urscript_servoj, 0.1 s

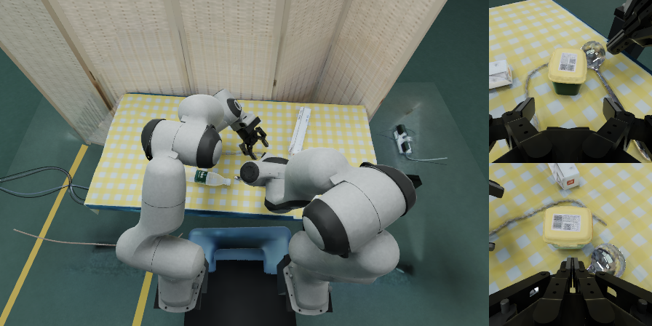R joints -14 -7 43 -159 -61 153 79, 371 -108 115, 39 -32 -87, -64 -77 0, 1. L joints -13 38 -4 -100 -45 108 91, 505 -68 104, -48 -60 -64, -80 60 4, 85. Camera -139 26 1145, 49 -1 -87, 1 -100 3
servoj([-0.2528, -0.1219, 0.7537, -2.7838, -1.0601, 2.6783, 1.3720]) # right
rq_move(251) # right
servoj([-0.2260, 0.6674, -0.0667, -1.7443, -0.7932, 1.8796, 1.5849]) # left
rq_move(0) # left

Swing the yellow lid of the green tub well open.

servoj([-0.2571, -0.1129, 0.7545, -2.7807, -1.0631, 2.6767, 1.3742]) # right
rq_move(255) # right
servoj([-0.1978, 0.7469, -0.0936, -1.6828, -0.8219, 1.8349, 1.6400]) # left
